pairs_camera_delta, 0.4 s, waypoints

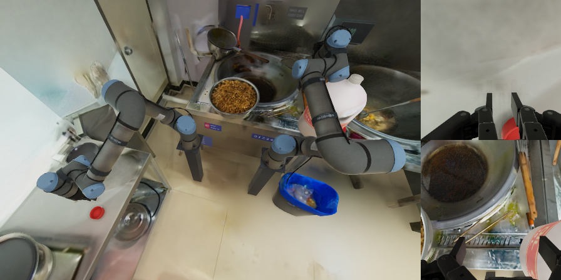R 568 -380 986, 12 11 99, 97 22 -14, 88. L -680 339 963, 2 54 84, 100 -6 2, 25. Camera 1016, -2 -54 -84

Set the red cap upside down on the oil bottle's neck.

L: position x=+28 y=+26 z=-62 grip=+62
